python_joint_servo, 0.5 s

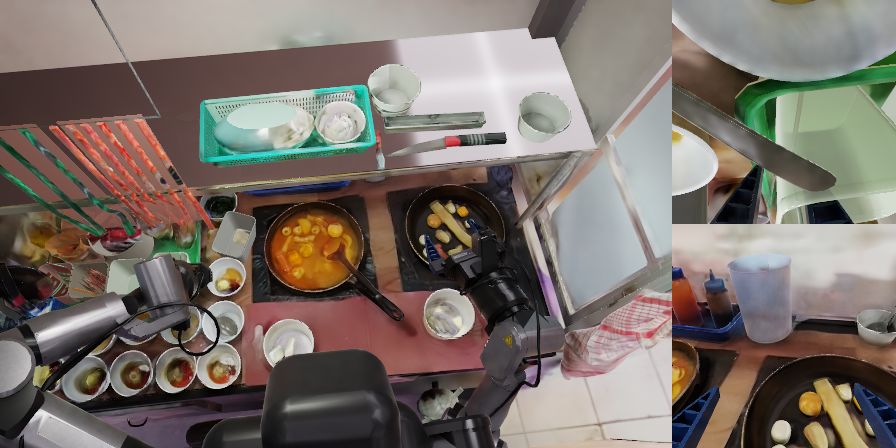R joints -8 -13 -42 -134 123 -78 65, 434 -312 148, 91 27 -31, 27 -96 -5, 101. L joints 68 138 66 -122 -114 -54 16, 441 284 56, 45 12 -89, 0 99 13, 27. Camera 49 -47 1089, 41 -2 -91, -9 -100 -2
right.servo_j([-0.140, -0.227, -0.731, -2.347, 2.140, -1.355, 1.140])
right.gripper.move(0.101)
left.servo_j([1.191, 2.413, 1.144, -2.131, -1.985, -0.945, 0.280])
left.gripper.move(0.027)

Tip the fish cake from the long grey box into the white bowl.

left.servo_j([1.116, 2.355, 1.170, -2.186, -1.916, -1.010, 0.316])
left.gripper.move(0.028)
